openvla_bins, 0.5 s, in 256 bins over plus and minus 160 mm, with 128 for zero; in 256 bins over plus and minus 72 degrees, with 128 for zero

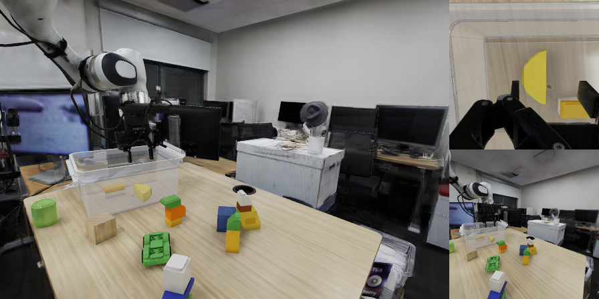R -281 32 730, 7 99 11, -79 12 -60, 66. Camera 356, 5 -97 -23

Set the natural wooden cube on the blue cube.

127 135 26 136 116 132 237
